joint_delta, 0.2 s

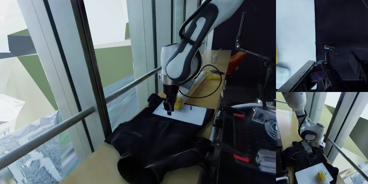R joints 6 39 -7 -116 10 154 -13, 581 -23 108, -1 -1 -100, -7 100 0, 39. Camera 339 569 519, 55 -73 -41, -82 -57 -9

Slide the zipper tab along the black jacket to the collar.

R497505504507508508502501
